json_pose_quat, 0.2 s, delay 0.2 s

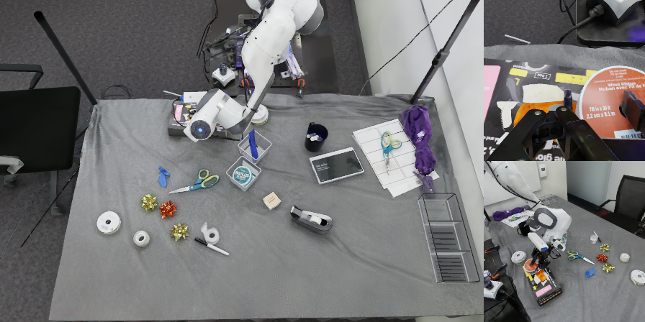R 329 -277 91, -70 1 -71, 0 100 0, 55. Camera 1221 -157 1392, -45 1 -89, 1 100 0
{"arm": {"position": [0.329, -0.277, 0.091], "rotation": [0.381, -0.001, -0.925, -0.002], "gripper": 0.055}}

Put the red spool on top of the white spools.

{"arm": {"position": [0.331, -0.277, 0.092], "rotation": [0.381, 0.001, -0.925, -0.002]}}
